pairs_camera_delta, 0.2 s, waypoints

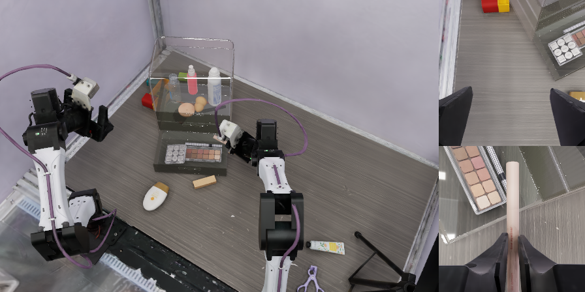R 48 1 1321, -62 -20 76, 46 -87 15, 11. L -342 -75 1171, 44 -35 83, 86 43 -28, 80. Camera 1215, 0 -54 -84

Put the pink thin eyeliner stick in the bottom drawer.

R: position x=-33 y=-5 z=+4 rotation rx=-1.0 ry=+0.3 rz=-3.8 grip=-11 | L: position x=+0 y=+0 z=+0 grip=-1
